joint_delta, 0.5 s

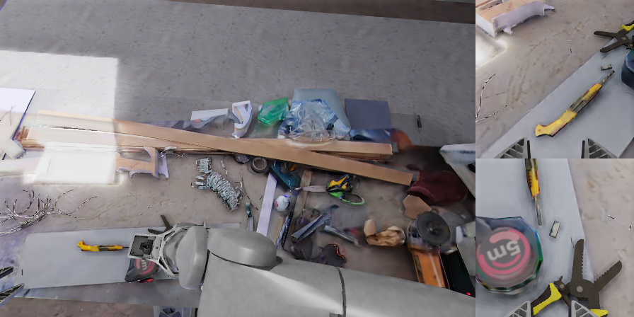R joints 9 -30 -99 -107 79 -57 12, 446 98 98, 6 40 -91, 99 -12 1, 25. L joints 154 62 -69 -115 -42 32 -58, 380 410 154, 48 -47 -74, -70 -72 0, 38. Camera 436 -53 706, 38 -4 -92, -1 -100 4

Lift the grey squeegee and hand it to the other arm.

R492359499403456506524501 L500500500500500500500499
